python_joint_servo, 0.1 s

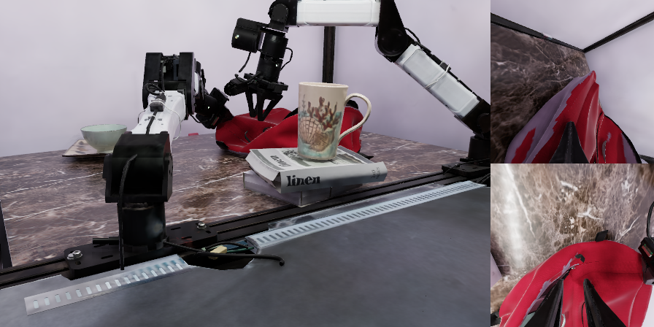R joints 50 141 142 -77 2 -50, 363 -17 115, 18 16 -97, 98 10 19, 30. L joints -31 166 152 -15 38 -44, 559 -49 83, 28 -88 -38, -33 -46 82, 0. Camera -552 563 269, 83 -49 -25, -51 -86 -1
right.servo_j([0.874, 2.453, 2.480, -1.351, 0.030, -0.868])
right.gripper.move(0.030)
left.servo_j([-0.541, 2.891, 2.658, -0.266, 0.660, -0.768])
left.gripper.move(0.000)

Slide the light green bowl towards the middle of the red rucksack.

right.servo_j([0.857, 2.302, 2.318, -1.353, -0.001, -0.890])
right.gripper.move(0.011)
left.servo_j([-0.538, 2.831, 2.574, -0.210, 0.672, -0.806])
